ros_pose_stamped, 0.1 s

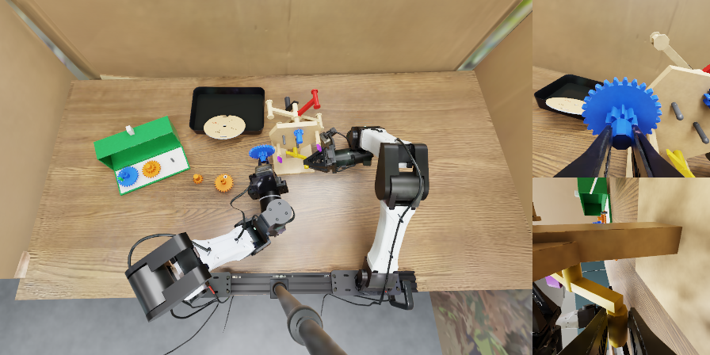R 367 -95 64, -7 97 -23, 1 -23 -97, 15. L 316 44 195, 99 14 -6, 15 -97 17, 16. Camera 33 34 893, 33 1 -94, -1 -100 -1
right_pose: {position: {x: 0.3675, y: -0.0946, z: 0.0641}, orientation: {x: -0.783, y: -0.026, z: 0.022, w: 0.621}}
right_gripper: {position: 0.0146}
left_pose: {position: {x: 0.3163, y: 0.0441, z: 0.1946}, orientation: {x: 0.720, y: 0.116, z: 0.684, w: 0.010}}
left_gripper: {position: 0.0161}

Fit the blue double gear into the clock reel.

right_pose: {position: {x: 0.3675, y: -0.0947, z: 0.0641}, orientation: {x: -0.782, y: -0.026, z: 0.022, w: 0.622}}
right_gripper: {position: 0.0000}
left_pose: {position: {x: 0.3073, y: 0.0180, z: 0.1943}, orientation: {x: 0.711, y: 0.070, z: 0.699, w: -0.021}}
left_gripper: {position: 0.0014}
